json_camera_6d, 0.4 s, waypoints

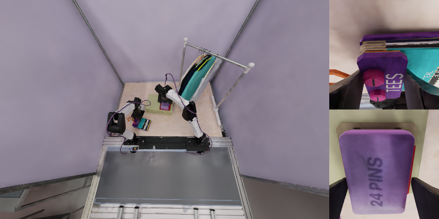R 10 -68 983, 10 13 99, 99 13 -11, 91. L -277 102 997, -2 47 88, 95 29 -13, 54. Camera 962, -3 -47 -88
{"right": {"position": [0.010, -0.068, 0.983], "rotation": [0.138, -0.984, 0.112, 0.986, 0.125, -0.114], "gripper": 0.091}, "left": {"position": [-0.277, 0.102, 0.997], "rotation": [0.321, -0.833, 0.450, 0.947, 0.292, -0.133], "gripper": 0.054}}

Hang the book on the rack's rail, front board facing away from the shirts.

{"right": {"position": [0.008, -0.059, 0.932], "rotation": [0.110, -0.991, 0.080, 0.986, 0.099, -0.135], "gripper": 0.070}, "left": {"position": [-0.268, 0.083, 0.962], "rotation": [0.163, -0.865, 0.475, 0.987, 0.136, -0.090], "gripper": 0.038}}
